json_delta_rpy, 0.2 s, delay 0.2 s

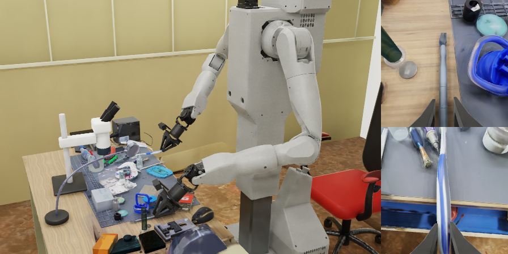R 390 -289 31, 70 9 -71, 13 -99 0, 13. L 611 270 15, 74 -2 -67, -3 -100 0, 19. Camera 1054 1679 908, -36 -87 -34, -92 38 0

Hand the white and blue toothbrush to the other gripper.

{"right": {"position": {"x": -0.6, "y": -1.5, "z": 1.0}, "rotation": {"roll": 0.0, "pitch": 0.0, "yaw": 0.2}, "grip": 0.08}}
